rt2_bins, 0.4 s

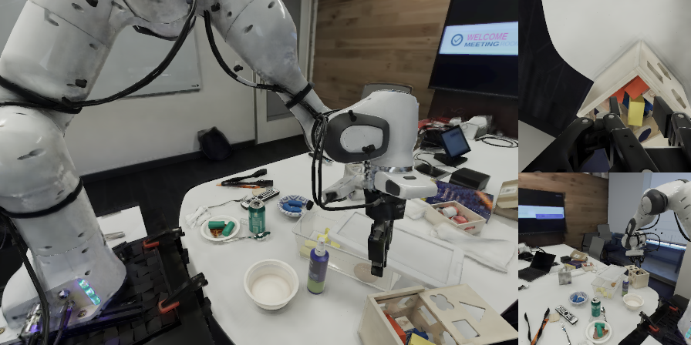R 536 -314 236, -14 -23 -96, 89 40 -22, 38. Camera 136 -516 652, 45 77 -46, 86 -51 -2

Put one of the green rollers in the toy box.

0 104 214 136 136 124 154 132
